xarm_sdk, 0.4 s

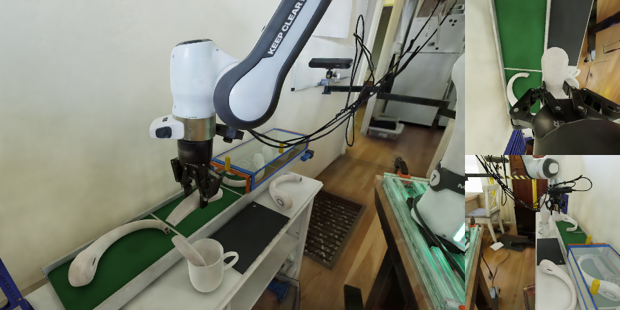R 566 178 186, 7 1 -100, -97 24 -6, 48. Camera 318 571 514, 33 -85 -42, -93 -36 0
arm.set_servo_cartesian([566.1, 177.9, 185.7, -176.4, 1.6, -103.6])
arm.set_gripper_position(461)

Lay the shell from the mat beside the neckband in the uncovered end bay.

arm.set_servo_cartesian([679.1, 264.4, 144.7, -177.5, 0.9, -106.9])
arm.set_gripper_position(77)
